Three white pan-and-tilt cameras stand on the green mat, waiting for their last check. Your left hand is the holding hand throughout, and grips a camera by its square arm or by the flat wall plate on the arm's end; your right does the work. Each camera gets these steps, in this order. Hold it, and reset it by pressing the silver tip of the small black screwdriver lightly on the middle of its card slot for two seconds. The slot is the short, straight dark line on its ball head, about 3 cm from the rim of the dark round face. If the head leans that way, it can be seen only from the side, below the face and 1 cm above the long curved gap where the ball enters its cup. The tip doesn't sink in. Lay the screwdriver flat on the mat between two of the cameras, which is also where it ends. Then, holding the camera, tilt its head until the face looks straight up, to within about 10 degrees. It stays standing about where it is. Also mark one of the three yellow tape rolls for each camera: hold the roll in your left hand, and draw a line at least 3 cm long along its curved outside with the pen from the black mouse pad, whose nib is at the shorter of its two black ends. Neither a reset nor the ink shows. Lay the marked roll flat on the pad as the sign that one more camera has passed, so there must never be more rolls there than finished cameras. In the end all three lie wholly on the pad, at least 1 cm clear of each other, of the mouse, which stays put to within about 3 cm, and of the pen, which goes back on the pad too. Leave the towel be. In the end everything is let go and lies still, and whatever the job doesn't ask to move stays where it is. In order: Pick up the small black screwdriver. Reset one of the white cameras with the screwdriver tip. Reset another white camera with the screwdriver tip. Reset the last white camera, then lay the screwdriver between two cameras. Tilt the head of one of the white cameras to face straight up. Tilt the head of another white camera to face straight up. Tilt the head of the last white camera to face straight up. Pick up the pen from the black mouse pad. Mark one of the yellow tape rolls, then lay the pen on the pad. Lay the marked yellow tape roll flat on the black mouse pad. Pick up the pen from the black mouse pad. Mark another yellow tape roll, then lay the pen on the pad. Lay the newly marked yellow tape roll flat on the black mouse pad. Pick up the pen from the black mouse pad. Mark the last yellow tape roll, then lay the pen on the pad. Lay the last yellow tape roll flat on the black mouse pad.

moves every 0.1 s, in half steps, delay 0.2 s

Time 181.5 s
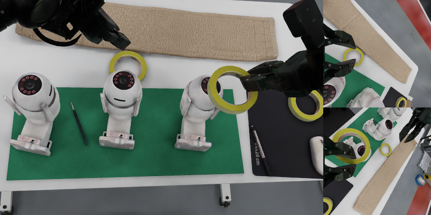C568 R568654323465587534575505566016e626585235 L498672357541585533563500423033e422598277

R544496482 L498524503
R544512490 L498526503501498498500
R552524493 L500532507502496497500
R560528491 L494534505
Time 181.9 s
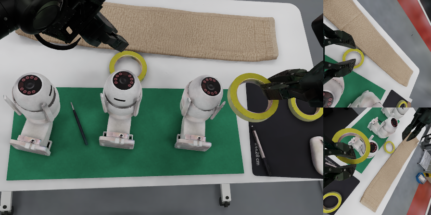C568 R577654321465587535575504566016e628583228 L498676358541584534564499424033e422600277

R549538503500504497490 L495530504500496500500
R544550514 L501528506503494500500
R546560515 L501534506504494498500
R527538507 L502520501
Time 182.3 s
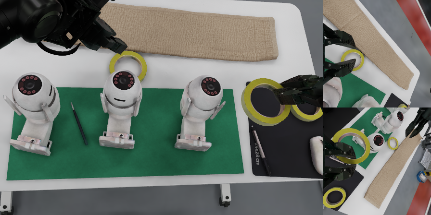C568 R588661322466587536576503565016e629583224 L496682360540584537567500426033e422603276

R525538510498502499490 L498518503501496498500
R529546521 L499522509502494497500
R538562519501502498490 L499530504502492497500
R525544513 L502522501
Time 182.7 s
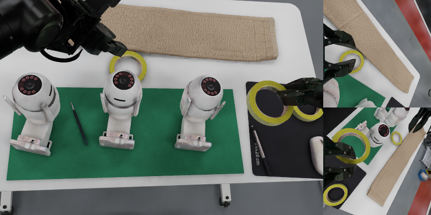C568 R594670325467587536577502564016e629585226 L496687361541582540569500428033e422607275

R526544511498502499490 L502518501501496498500
R532550520 L501518506502494497500
R538562519498502499490 L502524504502494497500
R525544513 L502516501
